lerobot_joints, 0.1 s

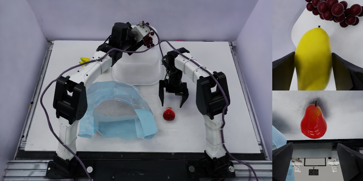R joints 22 126 103 -85 -8 26, 288 -151 88, -31 3 -95, -10 -100 1, 81. L joints -27 122 108 -11 -2 35, 565 48 233, 82 -39 -41, -56 -64 -52, 61. Camera -168 12 974, 51 1 -86, 0 -100 -1
{"right_j1.pos": 21.5, "right_j2.pos": 125.7, "right_j3.pos": 103.2, "right_j4.pos": -84.5, "right_j5.pos": -7.7, "right_j6.pos": 26.0, "right_grip.pos": 86, "left_j1.pos": -27.0, "left_j2.pos": 121.5, "left_j3.pos": 108.1, "left_j4.pos": -11.0, "left_j5.pos": -1.6, "left_j6.pos": 34.7, "left_grip.pos": 65}

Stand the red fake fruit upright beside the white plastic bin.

{"right_j1.pos": 21.5, "right_j2.pos": 125.7, "right_j3.pos": 103.2, "right_j4.pos": -84.5, "right_j5.pos": -7.7, "right_j6.pos": 26.0, "right_grip.pos": 87, "left_j1.pos": -26.9, "left_j2.pos": 121.6, "left_j3.pos": 107.8, "left_j4.pos": -11.0, "left_j5.pos": -1.6, "left_j6.pos": 34.8, "left_grip.pos": 22}
